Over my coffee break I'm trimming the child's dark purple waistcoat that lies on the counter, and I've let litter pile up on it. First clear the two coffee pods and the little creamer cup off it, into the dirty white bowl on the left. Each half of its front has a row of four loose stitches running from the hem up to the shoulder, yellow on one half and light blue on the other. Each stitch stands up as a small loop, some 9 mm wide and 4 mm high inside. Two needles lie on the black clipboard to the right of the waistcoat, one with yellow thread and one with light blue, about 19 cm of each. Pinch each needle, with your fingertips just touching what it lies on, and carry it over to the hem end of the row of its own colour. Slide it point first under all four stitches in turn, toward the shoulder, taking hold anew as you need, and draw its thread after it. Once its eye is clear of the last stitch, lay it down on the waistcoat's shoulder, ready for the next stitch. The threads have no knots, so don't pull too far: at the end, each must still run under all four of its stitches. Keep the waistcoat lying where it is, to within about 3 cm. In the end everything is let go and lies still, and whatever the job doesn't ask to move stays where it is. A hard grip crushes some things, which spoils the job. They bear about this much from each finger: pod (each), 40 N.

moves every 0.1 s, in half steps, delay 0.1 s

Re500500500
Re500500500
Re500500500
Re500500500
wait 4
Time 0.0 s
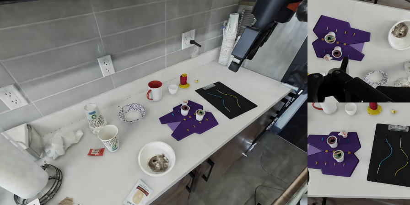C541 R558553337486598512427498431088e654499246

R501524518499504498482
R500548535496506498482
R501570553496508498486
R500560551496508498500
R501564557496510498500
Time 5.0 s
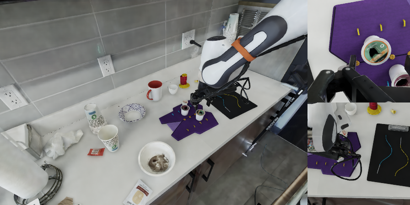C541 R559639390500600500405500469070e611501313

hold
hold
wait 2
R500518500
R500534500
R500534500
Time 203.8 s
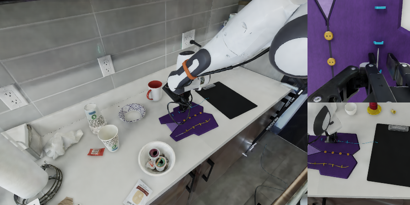C541 R537658406500600500457500590023e580525319

R509502499
R509502499
R509502499
R509502499
R509500499
R509500499
R508500498
R508500498
R508500498
R505500497
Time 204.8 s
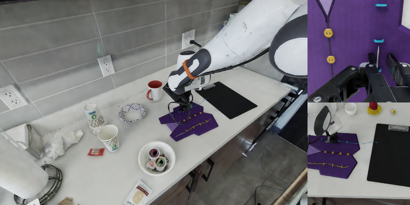C541 R538658407500600500455500589023e581525320

R504500495
R503500494
R501500495
R501500495
R500500496
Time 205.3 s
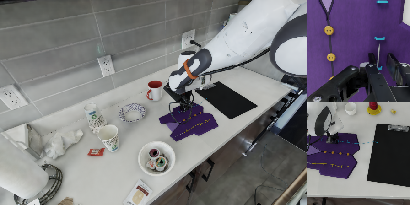C541 R539658407500600500455500589023e581524320

R498500497
R498500497
R496500498
R496500498
R496500498
R496500498500500500478
R496500498500500500478
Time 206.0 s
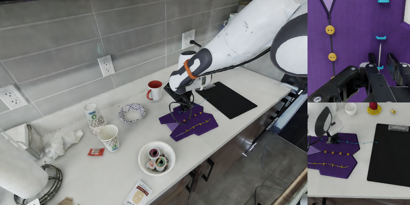C541 R539658407500600500456500590018e581524320

R496498498500500500482
R496496498500500500492
R494496497
R490496494
R484498493
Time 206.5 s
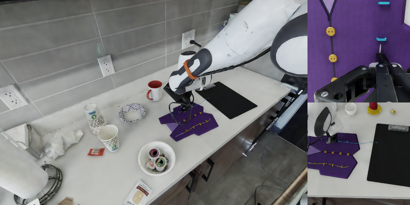C541 R538658406500600500455500590001e581524319

R482498492
R485498495
R490498499
R494498501
R495498503
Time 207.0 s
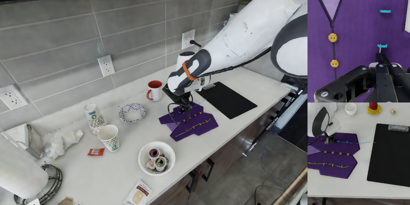C541 R537658405500600500454500589001e580524319

R495498503
R495498503
R495498503
R495498503
R495498503
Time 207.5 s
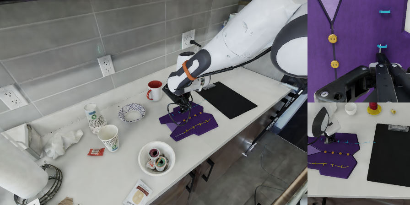C541 R537658405500600500456500590001e580524319

R498498504
R499498505
R499498505
R500498504
R502500503
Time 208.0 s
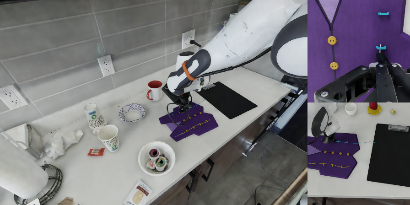C541 R536658405500600500456500590001e580524318

hold
R504502502
R504500502499500498522
R502498503499500498522
R507498505500500500518
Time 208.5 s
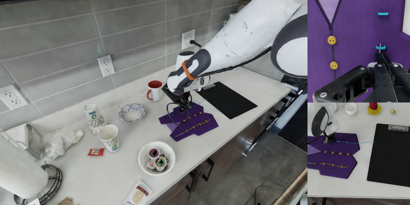C541 R536658405500600500456500590009e580524319

R514498508500498500508
R518498508
R516498507
R511500503
R507500500
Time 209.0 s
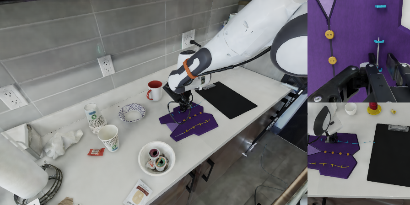C541 R538657406500600499457500590022e581524319

R503504498
R503506498
R503506498
R503506498
R503506498
R503504498
R503504498
hold
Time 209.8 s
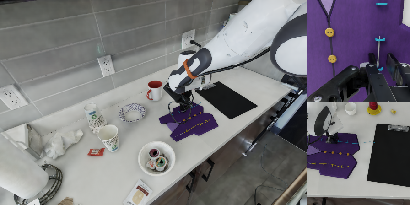C541 R538658406500600499456501590022e581524320

hold
R499500498500500500478
R499500498500500500478
R498498497500500500482
R499496498500500500492
